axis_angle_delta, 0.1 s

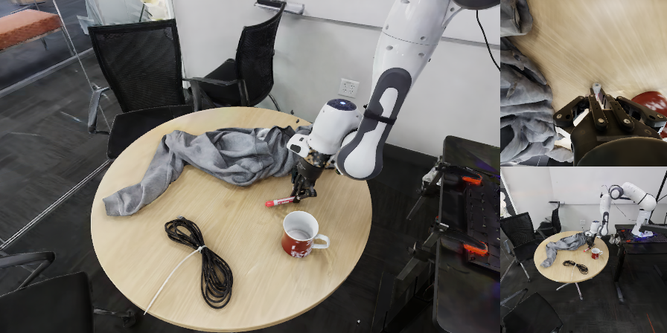R 548 -11 17, 19 17 -97, -65 76 1, 17. Camera 412 578 756, 32 -63 -71, -90 -44 -1

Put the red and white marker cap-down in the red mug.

position: 0.1 0.0 -0.2; rotation: 0.14 -0.65 -0.75 0.7; gripper: 0.0
